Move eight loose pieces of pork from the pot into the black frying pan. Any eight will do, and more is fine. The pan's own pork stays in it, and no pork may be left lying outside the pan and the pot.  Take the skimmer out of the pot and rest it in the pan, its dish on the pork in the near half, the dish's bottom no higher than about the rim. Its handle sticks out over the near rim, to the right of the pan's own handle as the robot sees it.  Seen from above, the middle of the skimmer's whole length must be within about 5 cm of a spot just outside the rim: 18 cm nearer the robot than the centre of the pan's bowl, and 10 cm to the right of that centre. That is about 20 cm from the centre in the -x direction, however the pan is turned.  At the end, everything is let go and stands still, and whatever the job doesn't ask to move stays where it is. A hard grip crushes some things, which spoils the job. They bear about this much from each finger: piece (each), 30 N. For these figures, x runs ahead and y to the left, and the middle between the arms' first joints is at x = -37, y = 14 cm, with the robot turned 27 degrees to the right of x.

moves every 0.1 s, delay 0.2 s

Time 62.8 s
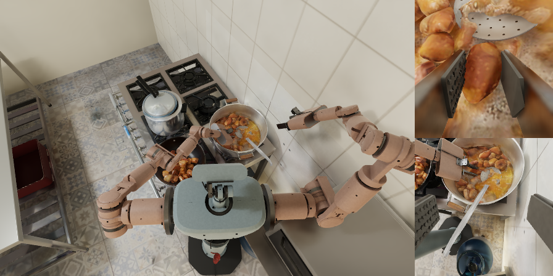C559 R593732413461582541581510558082e608625323 L539829453551576541550513414030e451752367

L499493500
L498485499
L495479498
L492475497
L485470495
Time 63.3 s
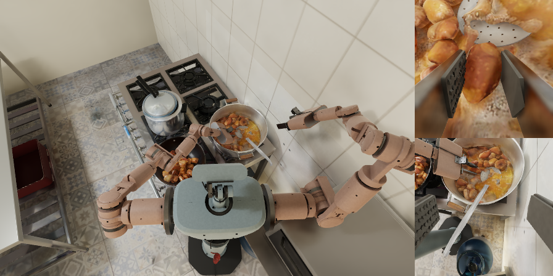C559 R593732413461582541581510558082e608625323 L538823452551576540550512414030e448754367

L478466492
L465462491497498502500
L456458491494497502500
L447464492493497503500
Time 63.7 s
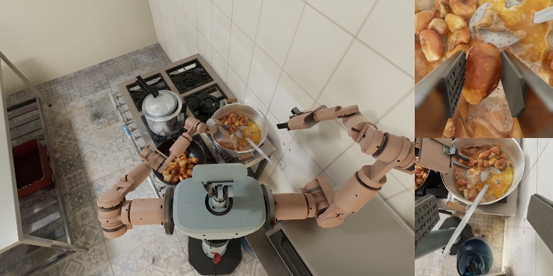C559 R593732413461582541581510558082e608625323 L529810448550578539551510415030e437758369

L441472491492496504500
L437486487495497504500
L435498483499499504500e463524490
L433506479499500504500e464531482
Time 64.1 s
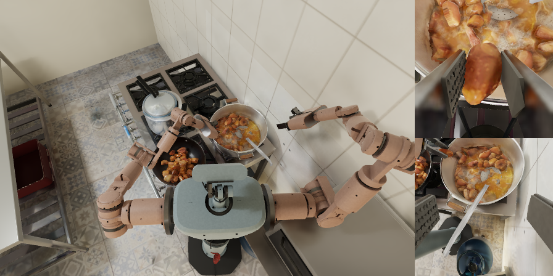C559 R593732413461582541581510558082e608625323 L506797442545583533554504416030e422760371

L433509477499500503500
L433509477
L432511477500500503500
L432514477500499504500e459521473
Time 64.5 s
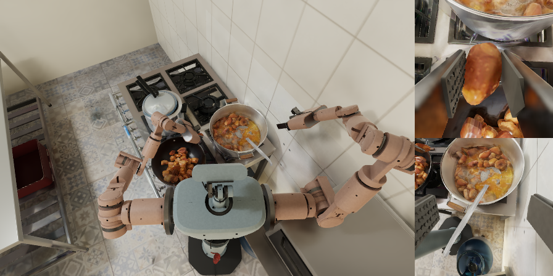C559 R593732413461582541581510558082e608625323 L483799433542585532554506416030e408768365

L433515477500499504500e462520469
L439519478498499503500
L443521481498499504500
L456528486498499504500
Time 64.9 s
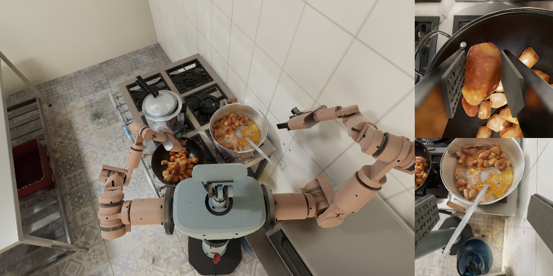C559 R593732413461582541581510558082e608625323 L453805421538587532553508416030e388776353

L468534491498499504500
L477538494498498504500
L483541495498498504500
L488533496498499503500
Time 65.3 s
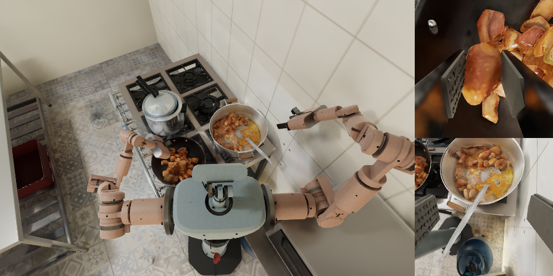C559 R593732413461582541581510558082e608625323 L440815417533589531554509416030e378778344

L492524497
L496512498
L498504499
hold
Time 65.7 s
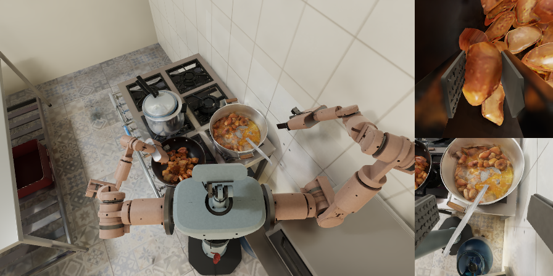C559 R593732413461582541581510558082e608625323 L435827415530591529554509416030e376781338

hold
hold
L500500500500500500518
L500500500500500500518
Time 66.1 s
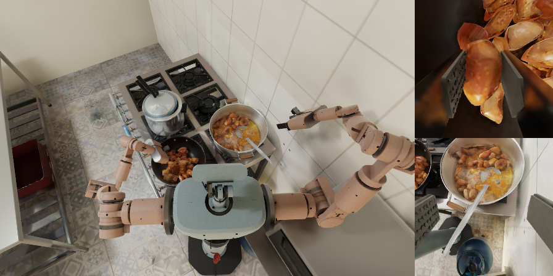C559 R593732413461582541581510558082e608625323 L435827415530591529554509416029e376781337

L500500500500500500506
hold
hold
hold
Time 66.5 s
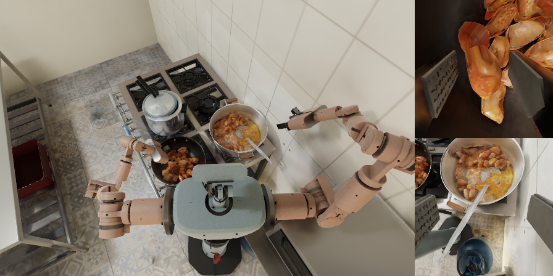C559 R593732413461582541581510558082e608625323 L435827416530591529554509416046e376781338

L502492501
L504484501
L510469502501501498500
L515456504502502496500
L521455506503502496530
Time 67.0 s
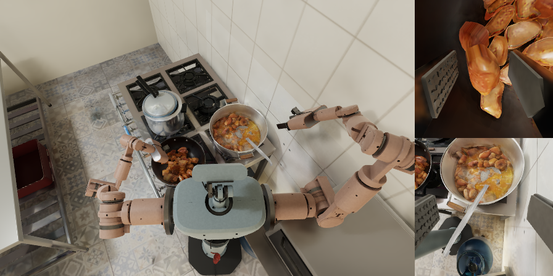C559 R593732413461582541581510558082e608625323 L436822415530591528554508416046e377779341

L526459508503501496530
L538470513502501497508
L548479517502501497500
L559483522502502497500e553498523
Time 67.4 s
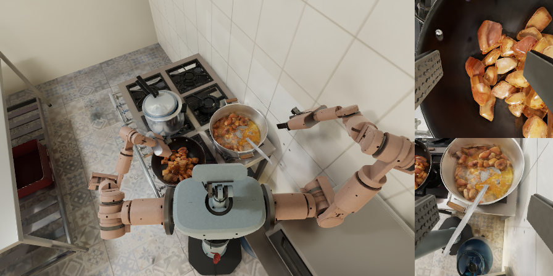C559 R593732413461582541581510558082e608625323 L447805419536588532554508416076e384776350

L565485525502502497500e561495522
L569487525501501496500
L568489525501501497500
L568491524502501498500
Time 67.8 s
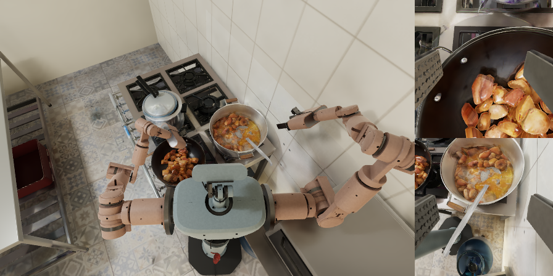C559 R593732413461582541581510558082e608625323 L472800430540586533554507416076e405773360

L569492523502501497500e559483508
L568494519501502496500e555484504
L568496514501502495500
L562498504501502495500
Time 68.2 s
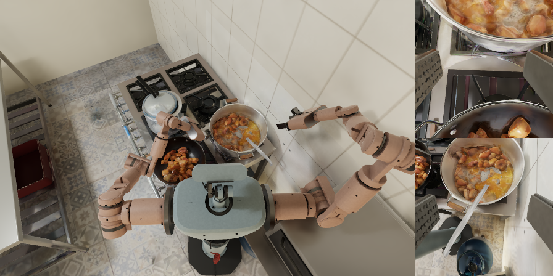C559 R593732413461582541581510558082e608625323 L500798441543583534553507415076e426767365

L557500494501503494500
L541500493501502495500
L526501494500501497500
L513501496
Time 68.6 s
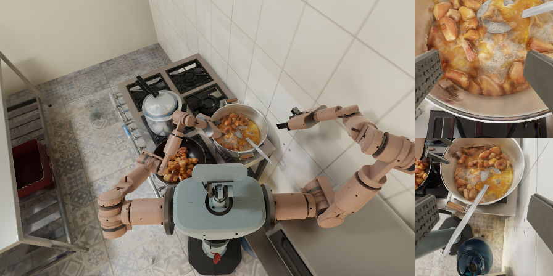C559 R593732413461582541581510558082e608625323 L522796443551579535551505414076e439763365

L504500498
L500499500
hold
hold
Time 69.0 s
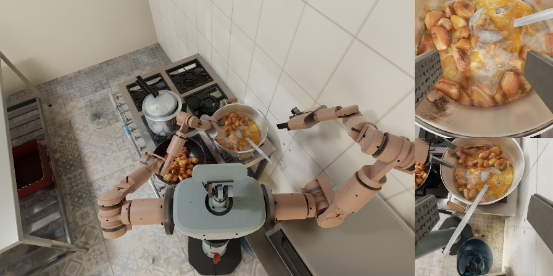C559 R593732413461582541581510558082e608625323 L525797443552578535551505414076e442763364

L498505507502497501495
L496510514503494502495
L496521523505490503492
L496529531506487503492
L501533526505490503492
L505534522503493503492
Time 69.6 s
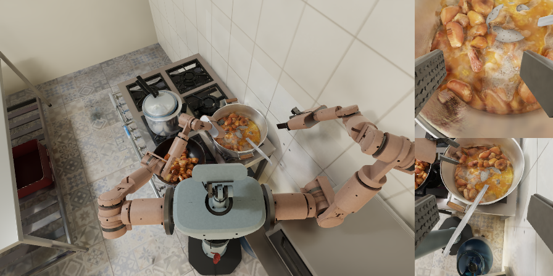C559 R593732413461582541581510558082e608625323 L522803451544578545561511421068e443763363

L508529515501497501492
L510524509500500500492
L510521507500500500492e514489501
L509521506500500500492e514487501
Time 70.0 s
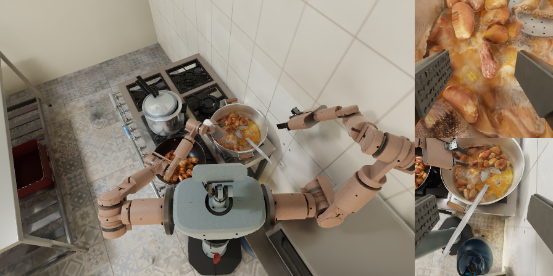C559 R593732413461582541581510558082e608625323 L524818458537578551567515427058e448761362

L507520504500500500493
L504519502
L502515502
L502511502
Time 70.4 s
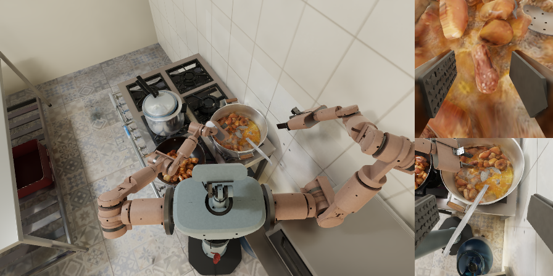C559 R593732413461582541581510558082e608625323 L527828461537577551567516427048e453756363

L501504501
hold
hold
hold
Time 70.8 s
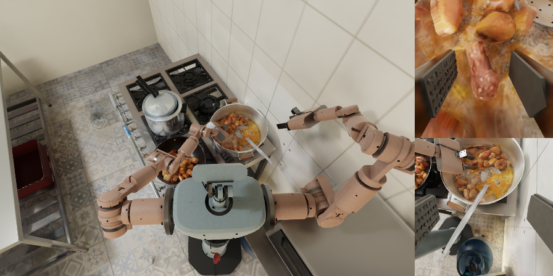C559 R593732413461582541581510558082e608625323 L528830462537577551566516427048e454754364

L500500500499500500495
L500500500499500500495
L500500500500500500492
L500500500500500500492
L500500500500500500492
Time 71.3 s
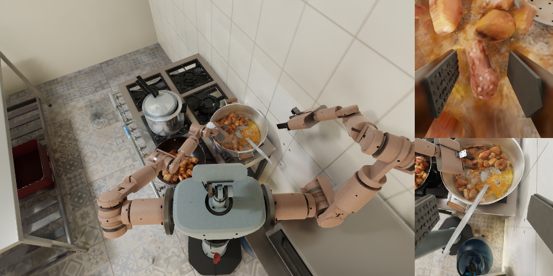C559 R593732413461582541581510558082e608625323 L528830462537577551566516427043e454753364

L500500500500500500492
L500501499500500500492
L500500500500500500492
L500500500500500500492
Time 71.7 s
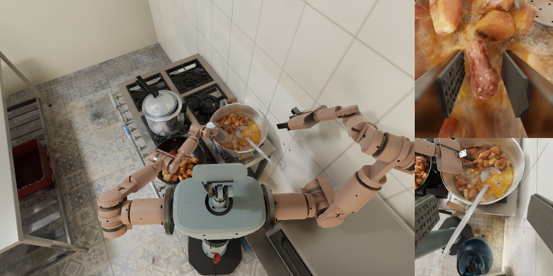C559 R593732413461582541581510558082e608625323 L528830462538577551567516427031e454753364

L500499501500500500492
L500500500500500500492
L500500500500500500492
L500500500500500500492
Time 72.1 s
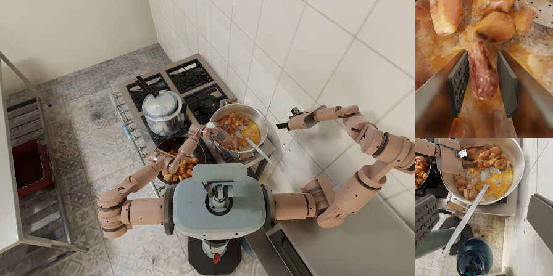C559 R593732413461582541581510558082e608625323 L528830462538577551567516427023e454753364

L500500500500500500492
L500500500500500500495
L500500500500500500495
L500500500500500500506
